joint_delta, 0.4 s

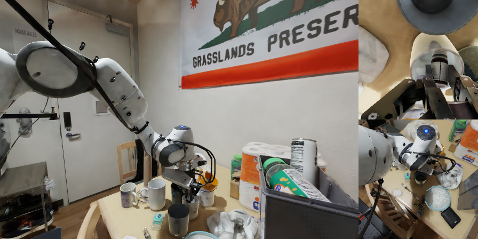R joints -7 34 6 -109 0 153 -18, 678 -6 95, 18 6 -98, -25 97 1, 27. Camera 248 -463 534, 62 77 -12, 78 -63 0

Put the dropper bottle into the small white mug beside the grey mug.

R502529497511496531497474
